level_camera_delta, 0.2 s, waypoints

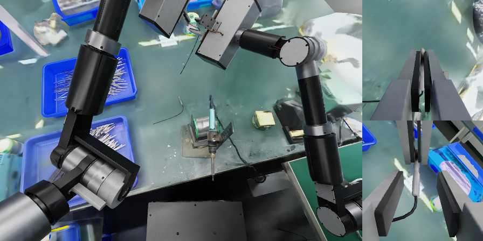R 43 351 448, -57 38 72, 49 -55 68, 24. L 16 342 456, 33 84 44, 48 -55 68, 2. Camera 638, 0 92 39, 100 0 0

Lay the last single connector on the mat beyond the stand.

R500500500500499500494 L500499500500500500498
